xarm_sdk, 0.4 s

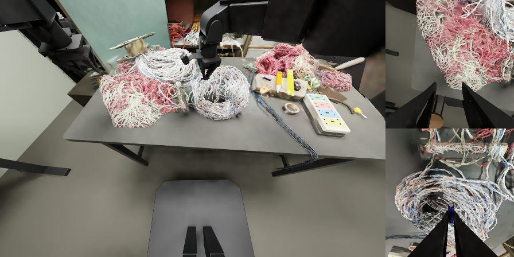R 658 -33 103, -1 1 -100, 96 26 0, 9. L 599 395 178, 17 2 -99, 19 -98 1, 49. Base. Camera 219 27 396, 51 1 -86, -1 -100 -1
right.set_servo_cartesian([658.0, -32.5, 103.5, -179.7, -0.4, 105.3])
right.set_gripper_position(78)
left.set_servo_cartesian([599.4, 394.9, 177.8, 179.6, -9.8, 10.9])
left.set_gripper_position(417)
base.move(0.0, 0.0, 0.0)

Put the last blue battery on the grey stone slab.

right.set_servo_cartesian([666.3, -88.9, 103.1, -179.7, -0.1, 94.6])
right.set_gripper_position(40)
left.set_servo_cartesian([599.5, 394.8, 177.8, 179.5, -9.7, 11.0])
left.set_gripper_position(424)
